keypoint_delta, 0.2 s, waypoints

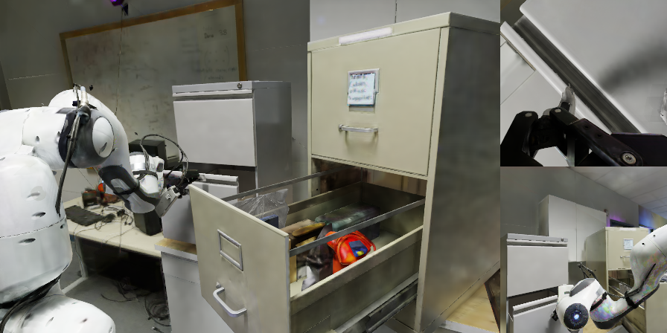R -207 332 1108, 73 26 63, -60 69 40, 80. Camera 642, -1 24 97, 100 5 0

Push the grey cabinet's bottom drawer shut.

R530494571500498500500498500
